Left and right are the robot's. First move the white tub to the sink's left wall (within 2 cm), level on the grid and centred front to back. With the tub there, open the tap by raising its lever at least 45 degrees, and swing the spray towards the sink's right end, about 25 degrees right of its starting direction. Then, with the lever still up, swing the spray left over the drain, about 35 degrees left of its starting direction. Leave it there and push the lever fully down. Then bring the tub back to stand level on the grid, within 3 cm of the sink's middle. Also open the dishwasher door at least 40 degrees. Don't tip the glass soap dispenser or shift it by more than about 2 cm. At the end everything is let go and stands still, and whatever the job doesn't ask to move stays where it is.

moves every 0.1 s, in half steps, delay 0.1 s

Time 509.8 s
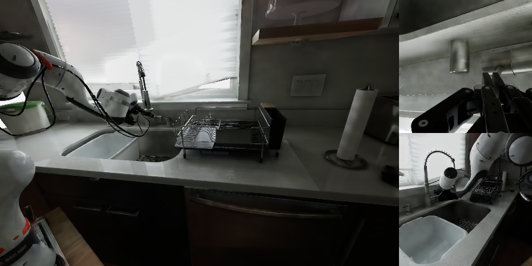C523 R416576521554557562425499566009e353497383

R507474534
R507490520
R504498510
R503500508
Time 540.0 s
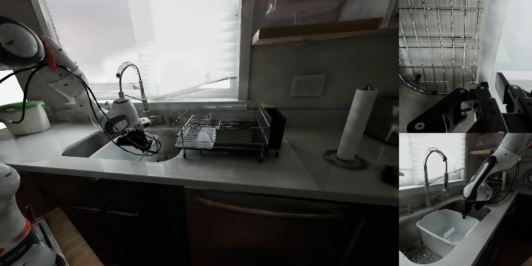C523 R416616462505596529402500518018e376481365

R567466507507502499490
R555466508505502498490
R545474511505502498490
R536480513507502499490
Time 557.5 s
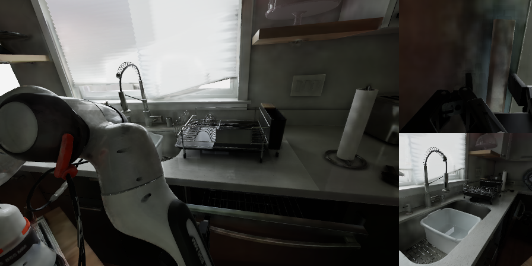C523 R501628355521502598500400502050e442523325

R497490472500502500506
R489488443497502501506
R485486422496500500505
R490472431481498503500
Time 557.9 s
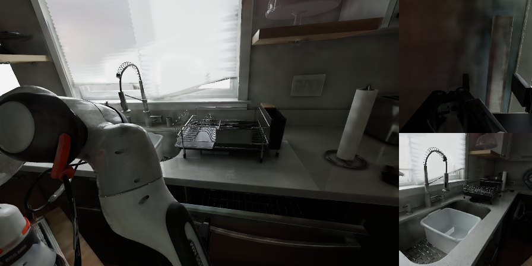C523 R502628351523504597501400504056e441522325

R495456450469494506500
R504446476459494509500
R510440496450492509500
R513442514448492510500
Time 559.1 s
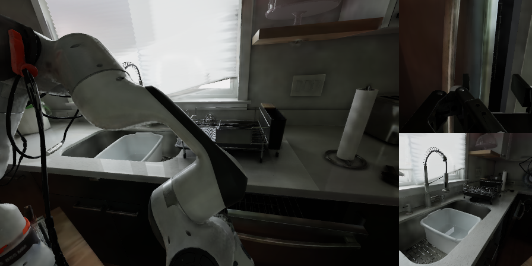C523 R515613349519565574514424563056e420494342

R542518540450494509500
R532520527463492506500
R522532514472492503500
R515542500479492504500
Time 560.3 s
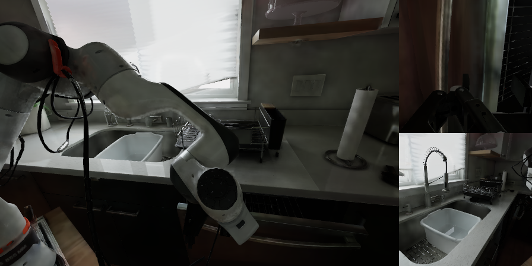C523 R519620356515582555518443580056e419496353

R511524509491494501500
R512518507492494499500
R512514507494494499500
R512510507494494499500
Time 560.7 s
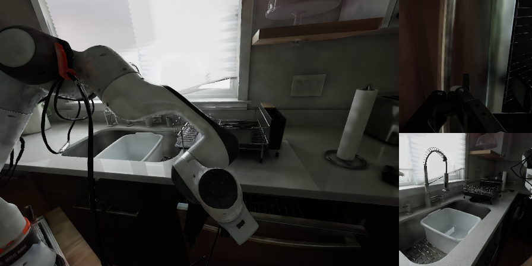C523 R519622356514583553518445581056e419498354

R512510507494494499500
R512510507494494499500
R510510507494494499500e508510501
R506510502496494500500e507506499
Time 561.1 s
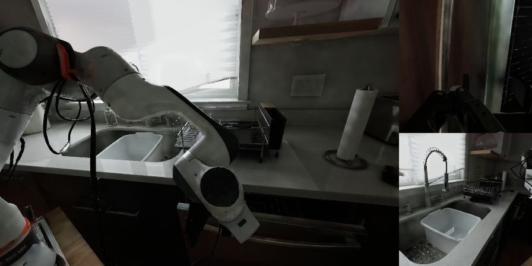C523 R520623357514584553517445582056e419498354

R501506498
R501500494
R501496494
R500496496
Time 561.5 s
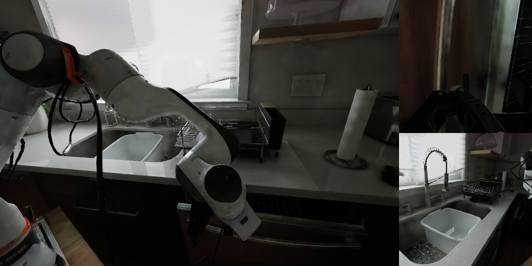C523 R521624357513585551516448584056e420500355

R498496499
R497496503
R496496505
R496494505
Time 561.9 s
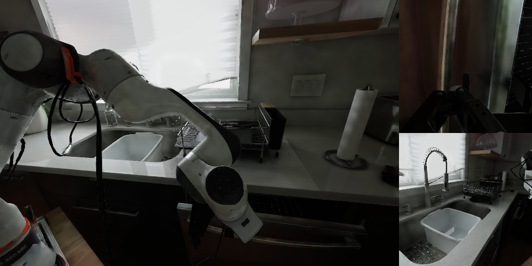C523 R521624356513585551516447584056e421500354

R496494505
R497494503
R497494503
R495496502
R495496502
R495498502
R494500499
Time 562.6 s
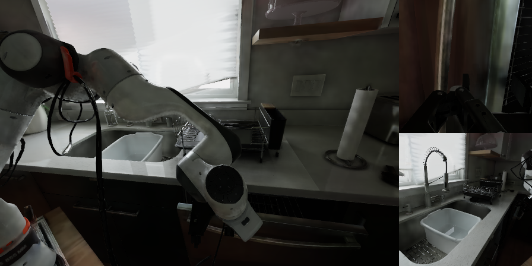C523 R522624357513585551516447583056e420499354

R494500499
R494500499
R496500500
hold
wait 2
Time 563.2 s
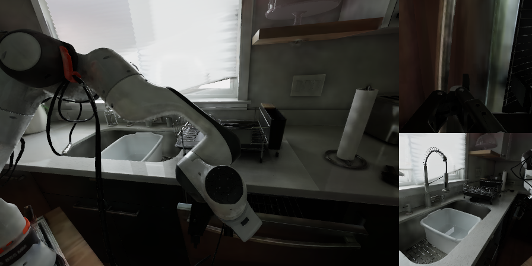C523 R521624357513585552516447583056e420499354

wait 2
R495506476501502498488
R490514452502502496488
R489522430501502494490
R487526412499502491500
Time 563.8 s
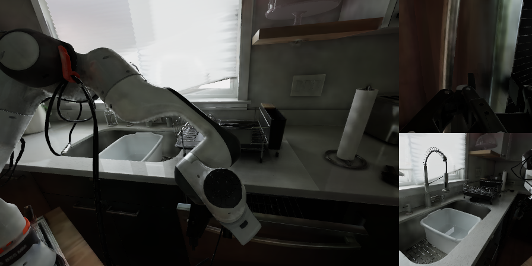C523 R520624355513585552517447583044e421499353

R485532398499502491500
R484540393500502489500
R491536424499502491500
R496538433500502489500
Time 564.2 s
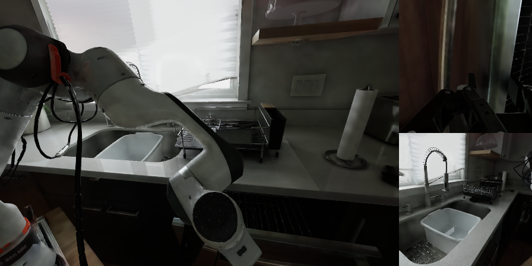C523 R517627341515585551518447583043e422498348

R501540437500502489500
R506532466503500488500
R507532464503500488494
R506532461503498488494
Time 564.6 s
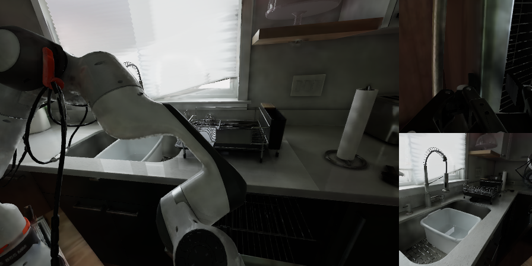C523 R514632326518586549519448584043e425500345

R506528470505498489500e521518481
R506530466505498487500e524520475
R507532464505500487500
R510532472508500486500
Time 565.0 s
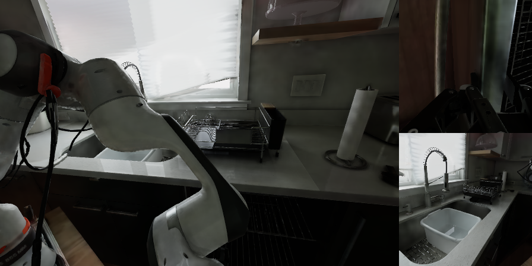C523 R511637315520586547519450584038e428503341

R511536474508500486500
R512540477508498486500
R516540483510498487500
R517542486510498487500
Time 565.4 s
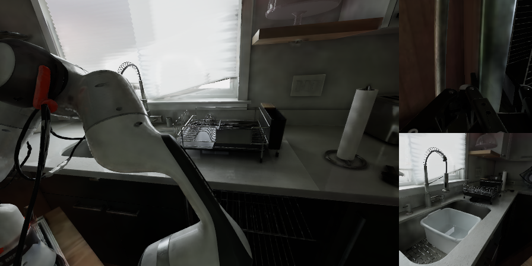C523 R508644301524587544520451585038e433507336

R517546490513496486500
R518546493513496486500
R519548495515496485500
R522550500515496485500
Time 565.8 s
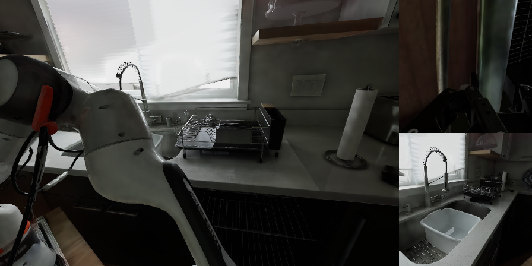C523 R506653288527587541521453586038e437513330

R522550505515494485500
R524552510515494485500
R525554513518494484500e519552456
R527554518518494484500e517552455
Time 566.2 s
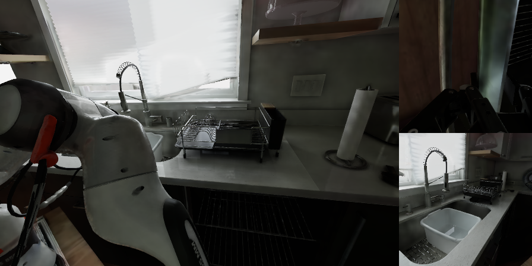C523 R504663275530587539522455586038e441522323

R526542515520494484500
R528532512521492485500
R528518521521492485500
R529494514521492487514
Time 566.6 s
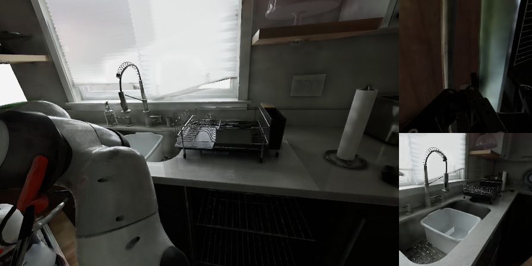C523 R501673264532587538522454586038e444531314

R527472503521492487514
R527456498519492486511
R527418477519492486505e487472460
R538372473525488482500e480450450
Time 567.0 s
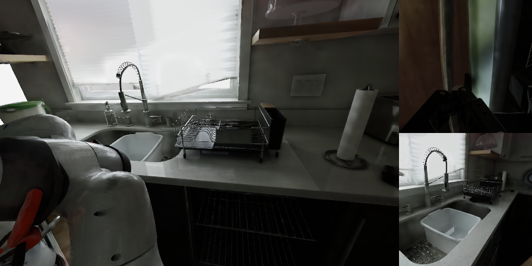C523 R496681253530589533525459588052e444537309

R500500500500500500500
R500500500500500500500
R476536494491502507500
R473544497493502506500
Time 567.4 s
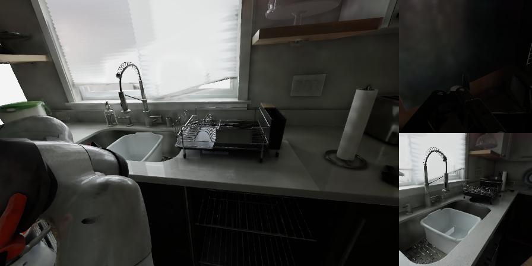C523 R497678251531588536524456586056e444537307

R482536490491500505500
R494500447496498498500
R501470405503494493500
R503444371510492487500
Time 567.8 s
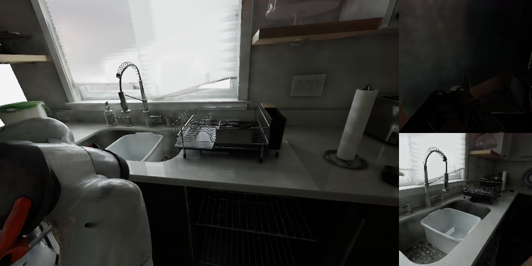C523 R494679251529588537525456586056e443538305

R507428351516490483500
R505452385513492486500
R506484431506492492500
R508512475502492496500
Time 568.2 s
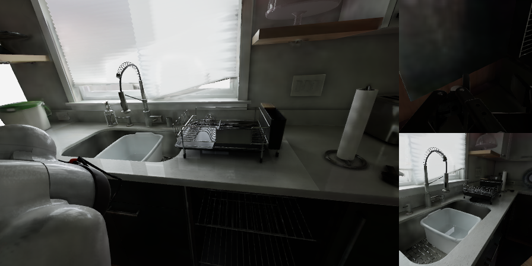C523 R494667232535583543521448583056e440537293

R514528504497490501500
R515532511496490500500
R510532507496492500500
R503526497496494500500
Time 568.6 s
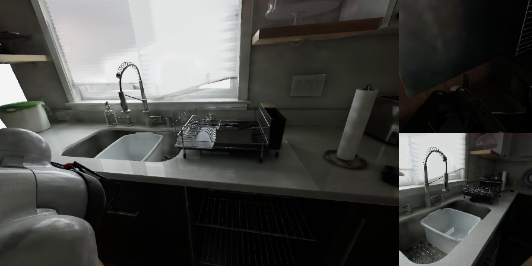C523 R495667231535582545518447583056e439538290

R500518489
R499506487
R502498486
R503494488
